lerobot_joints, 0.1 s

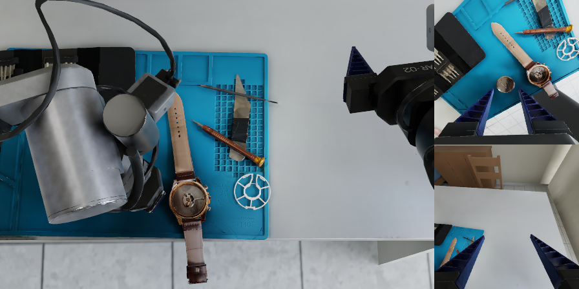R joints -11 -7 -7 -139 -14 88 -93, 438 -221 176, 80 12 -58, 14 -99 0, 103. L joints -52 43 -56 -113 54 90 50, 321 91 35, 13 -8 -99, -56 -83 0, 57. Camera 152 -2 855, 25 -2 -97, -1 -100 2
{"right_j1.pos": -11.1, "right_j2.pos": -6.7, "right_j3.pos": -7.4, "right_j4.pos": -138.5, "right_j5.pos": -14.2, "right_j6.pos": 87.9, "right_j7.pos": -92.9, "right_grip.pos": 100, "left_j1.pos": -52.5, "left_j2.pos": 42.5, "left_j3.pos": -55.6, "left_j4.pos": -112.8, "left_j5.pos": 53.5, "left_j6.pos": 90.3, "left_j7.pos": 50.5, "left_grip.pos": 55}

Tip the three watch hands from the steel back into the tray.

{"right_j1.pos": -11.1, "right_j2.pos": -6.7, "right_j3.pos": -7.4, "right_j4.pos": -138.5, "right_j5.pos": -14.2, "right_j6.pos": 87.9, "right_j7.pos": -92.9, "right_grip.pos": 100, "left_j1.pos": -52.1, "left_j2.pos": 42.4, "left_j3.pos": -56.2, "left_j4.pos": -111.9, "left_j5.pos": 52.8, "left_j6.pos": 89.3, "left_j7.pos": 51.0, "left_grip.pos": 56}
